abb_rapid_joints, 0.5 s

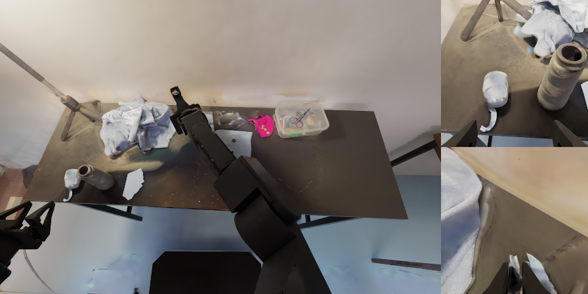R joints -49 -2 50 -43 -35 -4 36, 643 49 43, 63 35 -70, 50 -87 2, 10. L joints -31 -44 7 129 40 22 -33, 308 357 149, 87 1 -50, 1 -100 0, 55. Camera 229 -97 659, 43 2 -90, 1 -100 -2
T_ROB_R: MoveAbsJ [-49.0,-2.3,50.2,-42.9,-34.5,-4.2,36.2], vmax, fine, tool0;
T_ROB_R: g_MoveTo 10.1;
T_ROB_L: MoveAbsJ [-31.2,-44.1,6.8,129.2,39.5,22.1,-32.6], vmax, fine, tool0;
T_ROB_L: g_MoveTo 55.2;

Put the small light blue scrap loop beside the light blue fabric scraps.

T_ROB_R: MoveAbsJ [-49.3,-4.5,51.0,-38.0,-34.1,-3.0,33.5], vmax, fine, tool0;
T_ROB_R: g_MoveTo 8.2;
T_ROB_L: g_MoveTo 55.7;
